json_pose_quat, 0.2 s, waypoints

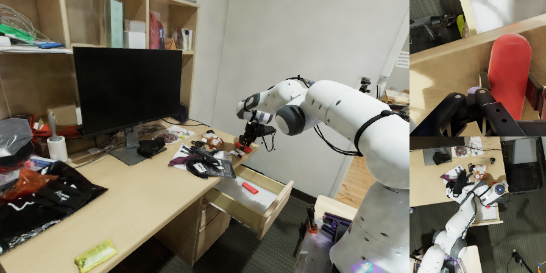R 579 570 14, 5 16 -99, -94 33 1, 40. Camera -580 163 603, 78 47 -42, 55 -83 11
{"arm": {"position": [0.579, 0.570, 0.014], "rotation": [0.066, -0.578, 0.812, 0.050], "gripper": 0.040}}

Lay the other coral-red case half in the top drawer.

{"arm": {"position": [0.578, 0.571, 0.014], "rotation": [0.067, -0.578, 0.811, 0.052], "gripper": 0.000}}
